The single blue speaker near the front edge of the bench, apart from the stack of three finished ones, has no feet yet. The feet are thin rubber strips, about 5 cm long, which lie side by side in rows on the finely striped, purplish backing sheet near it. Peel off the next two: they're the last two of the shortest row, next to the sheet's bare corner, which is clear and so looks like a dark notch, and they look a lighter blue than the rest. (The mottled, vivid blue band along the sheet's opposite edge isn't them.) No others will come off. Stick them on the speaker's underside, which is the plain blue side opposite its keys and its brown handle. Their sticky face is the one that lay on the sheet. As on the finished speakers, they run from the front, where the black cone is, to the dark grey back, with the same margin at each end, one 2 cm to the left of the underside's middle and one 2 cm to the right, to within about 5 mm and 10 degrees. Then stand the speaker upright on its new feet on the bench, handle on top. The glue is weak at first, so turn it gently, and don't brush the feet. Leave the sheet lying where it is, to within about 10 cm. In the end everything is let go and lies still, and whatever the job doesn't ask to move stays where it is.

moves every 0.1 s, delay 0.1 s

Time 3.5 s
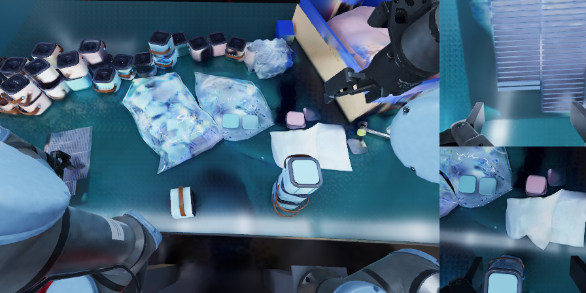C563 R560603331488598517599510509087 L374685308500600500484500599087

R387558506469491500500
R385563496468492499500
R385567485467493496500
R389570475468495494500
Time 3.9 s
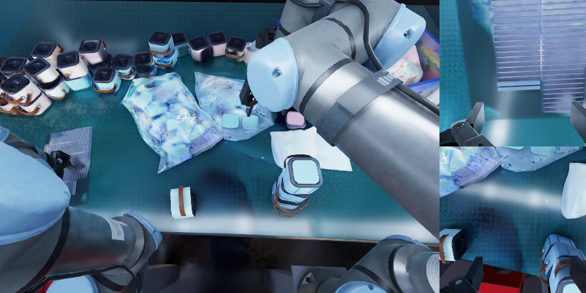C563 R519625331489597477598515514087 L374685308500600500484500599087

R396570466470496491500
R406568460473497489500
R418564457476498489500
R432558457479498489500
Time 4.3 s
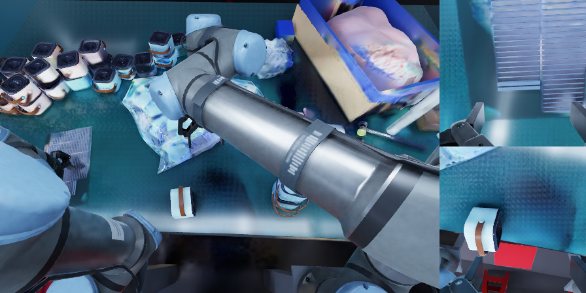C563 R484650318501583444599508514087 L374685308500600500484500599087

R447549462483499490500
R461537469488499492500
R477523481493500495500
R490511491497500498500
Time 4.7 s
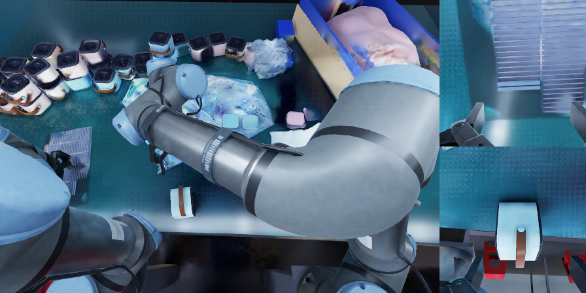C563 R468664307510571431599501514087 L374685308500600500484500599087

R497503498
hold
hold
hold
R501505496 L500502499500499500472
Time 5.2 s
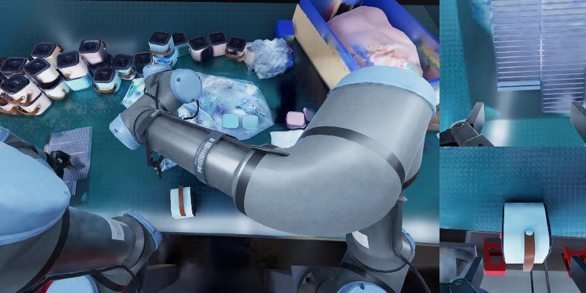C563 R467665306510571430599500514087 L374685308500600500484500599087

R502510492 L500505499500499500472
R504514489 L500506498500498500474
R503511490 L500507497500499500491
R503510490 L500506497
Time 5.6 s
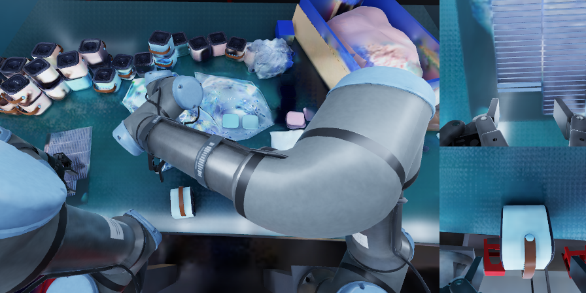C563 R468669303510571430599500514087 L374686308500600500483500598059

R502509491 L500506498500499500500
R502509491 L500505498
R501507492500501500500 L500505498
R501506493 L500504498
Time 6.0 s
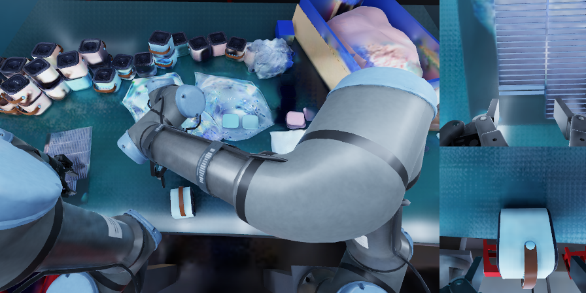C563 R469673300510571430599500514087 L374688307500600500482500598060

R501505494 L500504499500499500500
R501505495 L500503498
R501504495 L500504498
R501504495 L500503498
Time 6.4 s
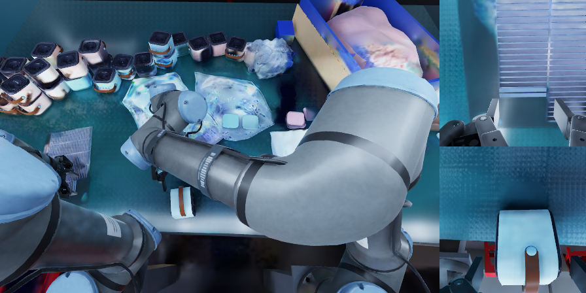C563 R469675298510570430599500513087 L373689307500600500481500598060

R501503495 L500503499
R500503495 L501502499
R500502496 L501503499
R500502497 L501502499
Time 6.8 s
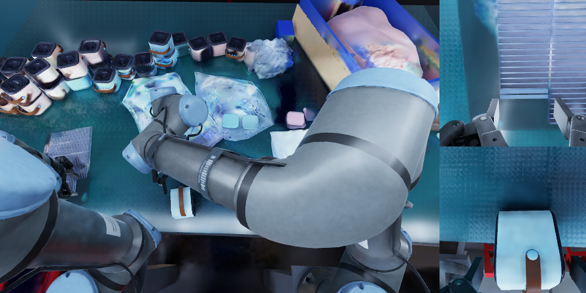C563 R469676297510570430599500513087 L373690307500600500481500598060

R501502497 L500502499
R500502497 L500502499
R500502497 L500502499
R500501498 L501502499
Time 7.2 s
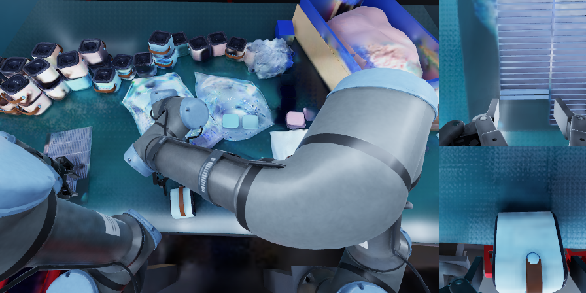C563 R469677296510570430599500513087 L373691307500600500481500598060

R501501498 L500501499
R501501498 L500502498
R500501498 L500502499
R500501498 L501502499
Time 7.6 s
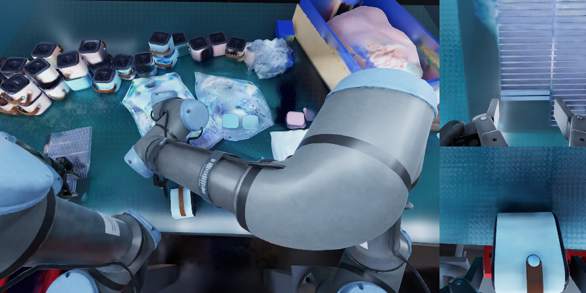C563 R470678295510570430599500513087 L373691306500600500481500598060

hold
R500500498 L501501499
R500500498 L500502499
R500501497 L500503499
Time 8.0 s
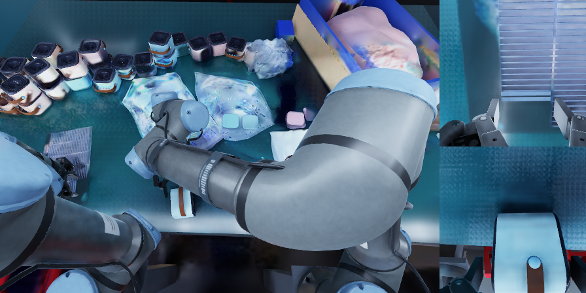C563 R470679294510570430599500513087 L373691306500600500481500598060

R500501498 L500503500
R500501498 L500502500
hold
hold
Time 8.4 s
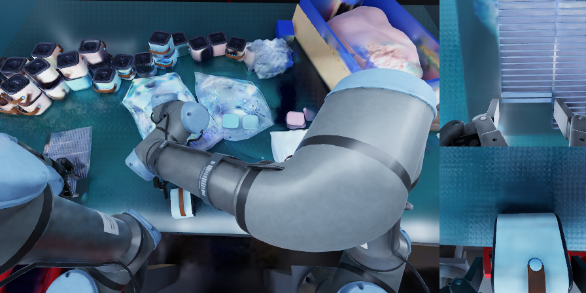C563 R470679294510570430599500513087 L373692306500600500481500598060

hold
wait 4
R500500500500500500466 L501500500500499500493
R500500500500500500466 L501500500500499500493
R500500500500500500467 L500500500500499500493
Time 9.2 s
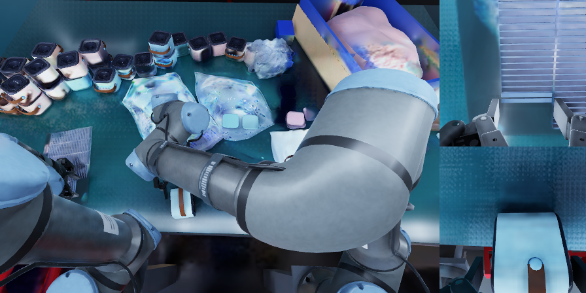C563 R470679294509571430599500513071 L374692306500600500480500598053

R500500500500500500482
R500500500500500500483
R500500500500500500483
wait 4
R500496500
R500492500 L500499500
R500487500501500503490
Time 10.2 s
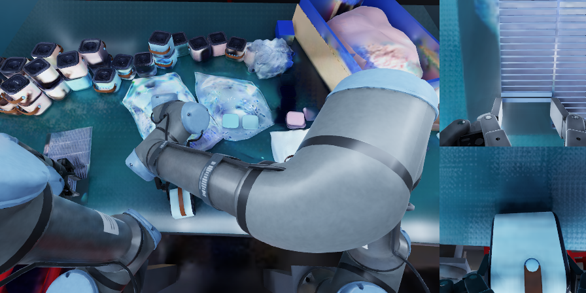C563 R470678294510570430599500513071 L373692306500600500480500598053

R498484501503500507490
R498483501503500510490
R499486502503501508490 L500499500
R497487503502501508490
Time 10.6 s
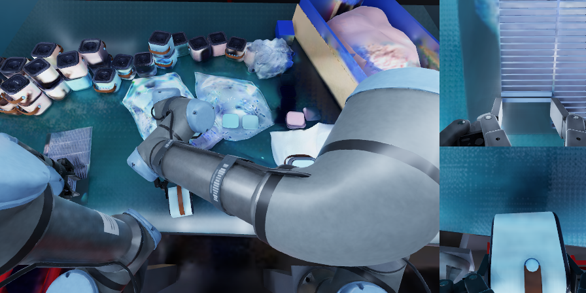C563 R469673294503573432599509513071 L373692306500600500480500598053

R495487505503501509490 L500498500
R494486506503500510490
R496488505503500508490
R494488505503500508490 L500493500
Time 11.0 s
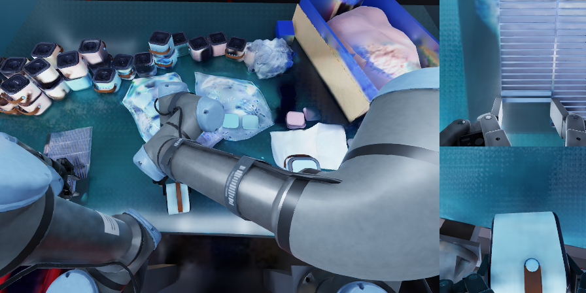C563 R467668295494576435597519513071 L373692306500600500480500598053

R493488506503501509490 L500488500
R492487507503501510490 L500483500
R494489507502500508490 L500486500
R495492505502500506490 L500491500
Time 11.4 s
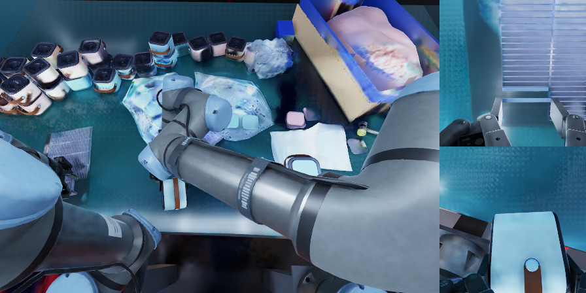C563 R465664297485577438595529514071 L374687306500600500480500598053

R496495504501500504490 L500497500
R497495503501501503490
R498496503501500503490
R498496503501500503490
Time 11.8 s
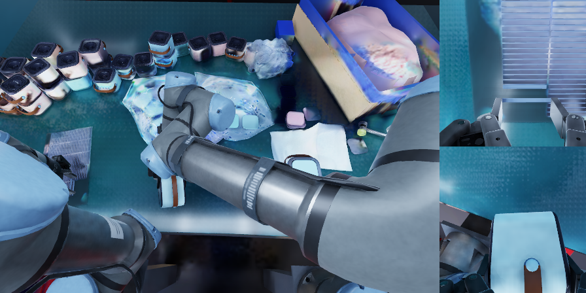C563 R464662298482577439594533514071 L373686306500600500480500598053

R498497503
R498497502501500502490
R498497502
R498498502501500502490
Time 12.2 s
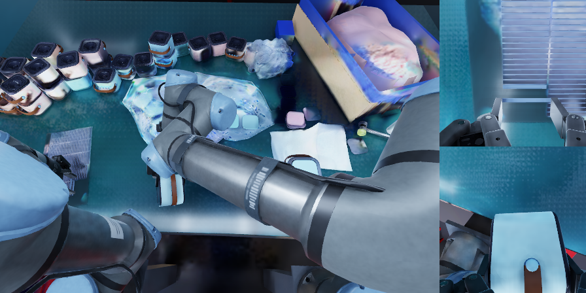C563 R463661299480578440593535515071 L373686306500600500480500598053

R498498502
R498498502500501502490
R498498503501501502490
R499498502
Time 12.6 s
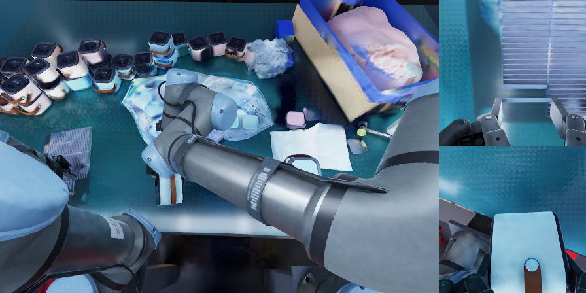C563 R462661300478577440592537514071 L373686306500600500480500598053

R499497502501500502490
R499498502
R498498502500500502490
R498498502500500502490
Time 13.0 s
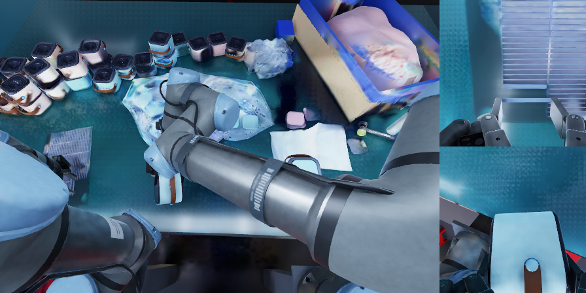C563 R462660300477577441591538515071 L373686306500600500480500598053

R499498502
hold
hold
hold
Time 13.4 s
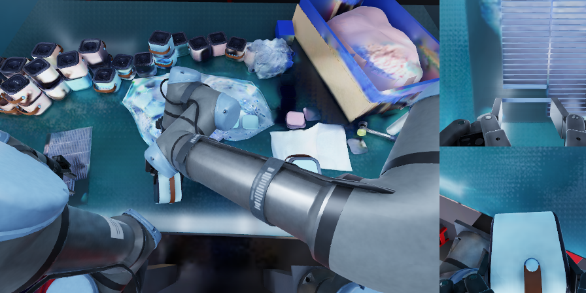C563 R462659300476577441591540515071 L373686306500600500480500598053

hold
R499500501501500501490
R496500504501500503490
R492500508503500506490
R488499512503500509490
R484499515505499512490
R482498519506499515490
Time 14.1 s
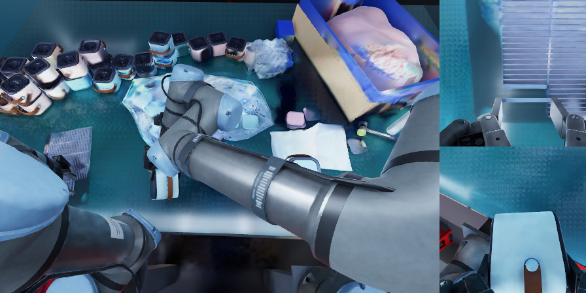C563 R458658304468577445586548517071 L373686306500600500480500598053

R481496522508499517490
R480494525509499519490
R479491526510498521490
R480488528512497523490
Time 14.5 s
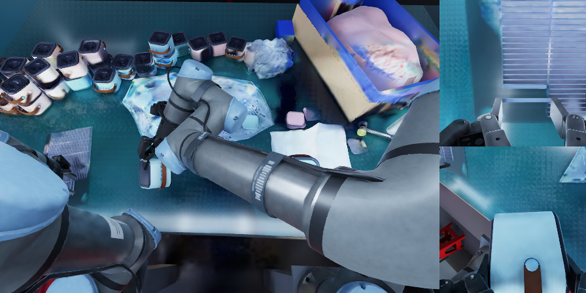C563 R450655313451573453572565525071 L373686306500600500480500598053

R482484528513497524490
R485480528515496525490
R488477527516496525490
R492475525518496526490
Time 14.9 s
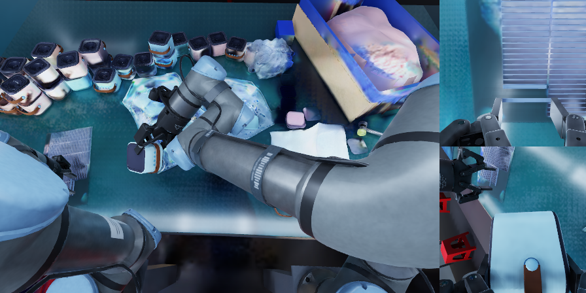C563 R444648324431562463548577542071 L373686306500600500480500598053

R496473523519496525490
R501472519520495525490
R505471516521495524490
R509471512522495524490
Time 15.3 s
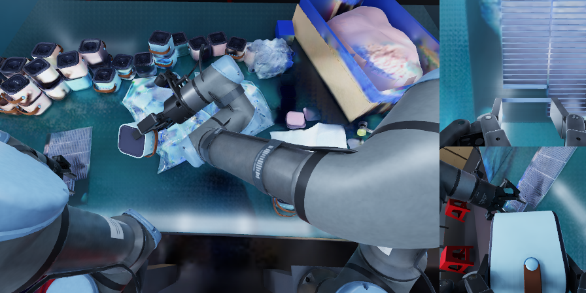C563 R444637331416546473520575564071 L373686306500600500480500598053

R513472509522496523490
R516473505523496522490
R519476502522496521490
R520478498523496519490
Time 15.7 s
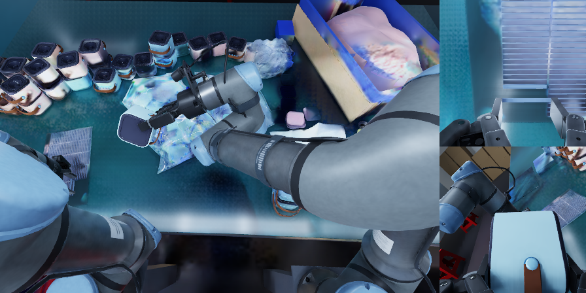C563 R449626333406528479497555584071 L373686306500600500480500598053

R522482496521496517490
R522484493521496516490
R522487493519497514490
R520490491518497513490
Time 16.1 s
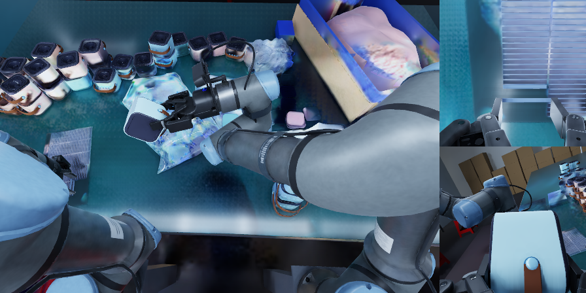C563 R457618331403513480484528595071 L373686306500600500480500598053

R519493491516498510490
R516496492514498509490
R513497493511499507490
R509498495508499505490
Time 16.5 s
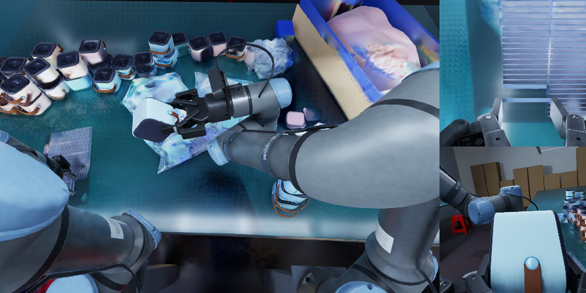C563 R463616328402505479480508598071 L373686306500600500480500598053

R506500497504500503490
R503502499
hold
R500502501
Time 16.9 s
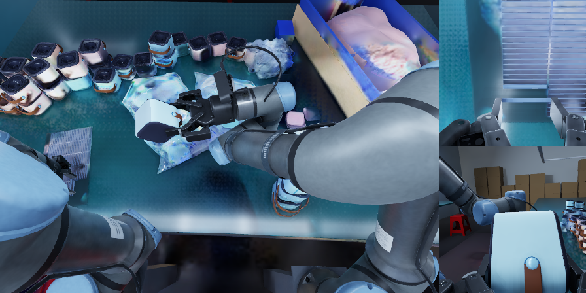C563 R465615327402503479479503598071 L373686306500600500480500598053

R500502501
hold
hold
hold
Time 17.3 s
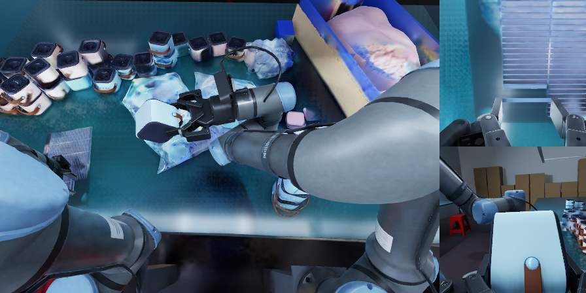C563 R465616327402503479479504598071 L374686306500600500480500598053

hold
L502499502
L506494507501501497500
L514487514503501494500
L521478522504502491500
L530471527505502489500
L537462531505502487500
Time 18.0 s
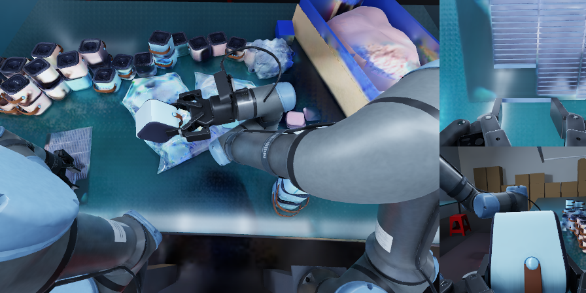C563 R465616327402503479479504598071 L381680312510599503482499598053

L545454531506502485500
L553446531506502484500
L559439528505502482500
L564432524504501482500
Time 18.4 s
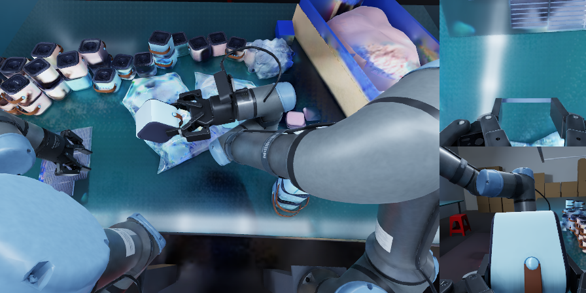C563 R465616327402503479479504598071 L400662323530595509483496599053

L567428518504501481500
L570425512503500482500
L569425507502500482500
L566427502501500483500
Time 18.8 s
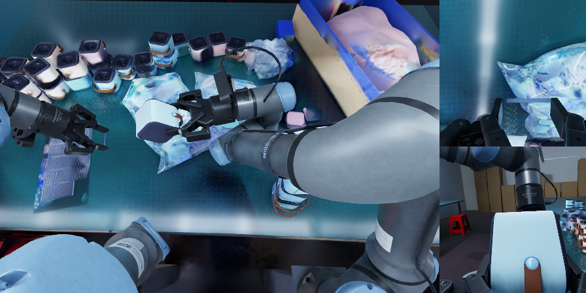C563 R465616327402503479479504598071 L425635327552585512483497598053

L560433498501500484500
L553440495501499487500
L544450493500499489500
L533462493500499492500
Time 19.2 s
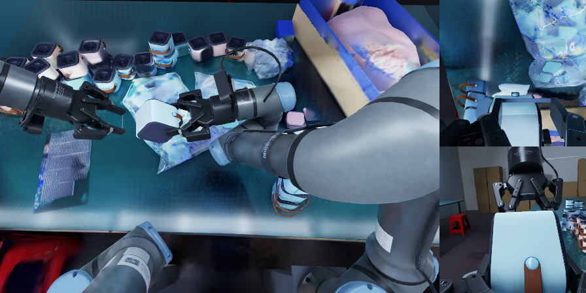C563 R465616327402503479479504598071 L445613325566574513482499598053

L520476496500500495500
L509489499
L502496500
hold
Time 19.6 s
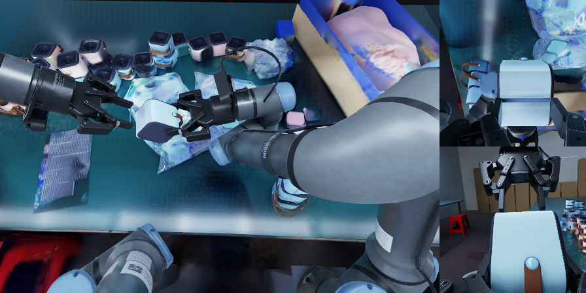C563 R465616327402503479479504598071 L450607324569571513482500598053

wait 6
L501503501
L502505501
L502507501
L503506500
L502506500499501499500
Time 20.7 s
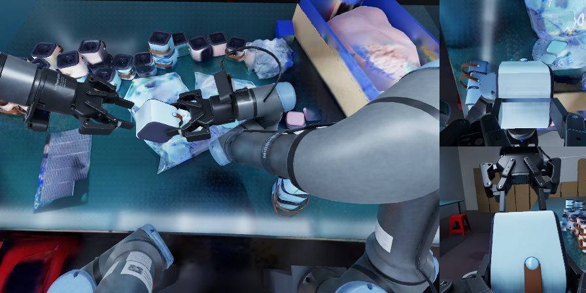C563 R465616327402503479479504598071 L450608325569571513482500598053

L503505500
L502505500
L502504500
L502504500
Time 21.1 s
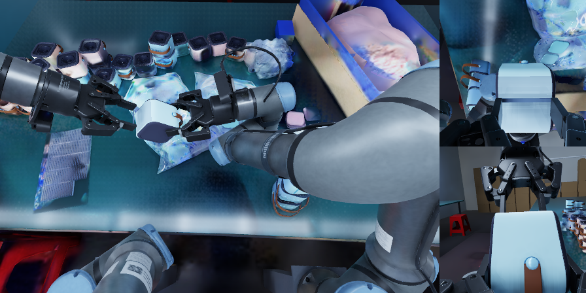C563 R465616327402503479479504598071 L451610325570571512482501598053

L502504500
L502504500
L502504500
L502504500
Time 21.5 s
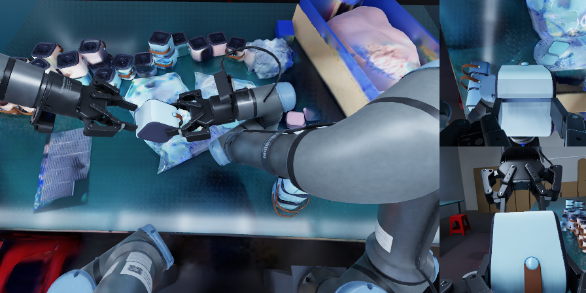C563 R465616327402503479479504598071 L451611325570571512482501598053

L502504500
L502503500
L502503500
L502503500
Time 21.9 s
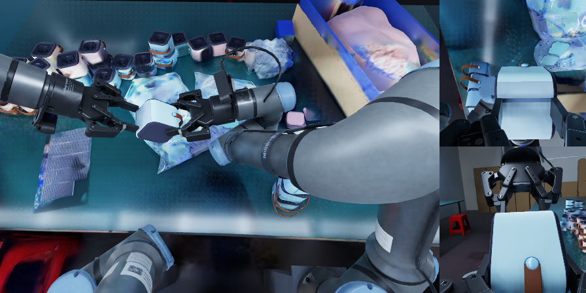C563 R465616327402503479479504598071 L451612325570571512482501598053

L503503500
L503503500
L503502500
L502501500
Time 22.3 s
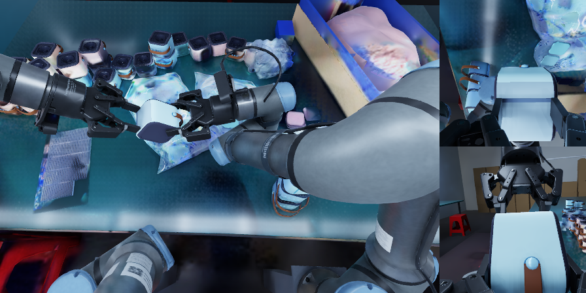C563 R465616327402503479479504598071 L452612325570571512482501598053

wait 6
L499500499
hold
L498499499
L498499500
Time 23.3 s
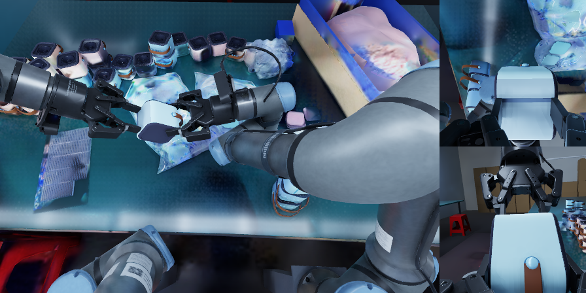C563 R465616327402503479479504598071 L452612325570571512483501598053

L498499500500500498500
L498500500500500497500
L497501500501500496500
L497501499501499497500
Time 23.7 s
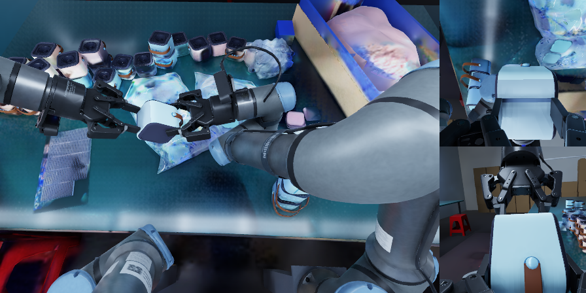C563 R465616327402503479479504598071 L452612325572568512483501598053

L498501499
L500501500
hold
hold
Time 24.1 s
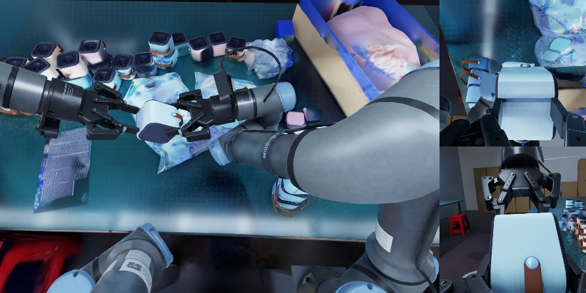C563 R465616327402503479479504598071 L451613325573567513482501598053

L501501500
hold
hold
L501500500
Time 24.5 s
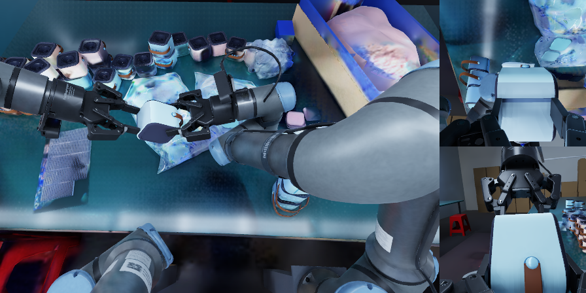C563 R465616327402503479479504598071 L452613325573567513482501598053

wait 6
L500500500500500499507
L500500500500500499507
L500500500500500499507
L499501501
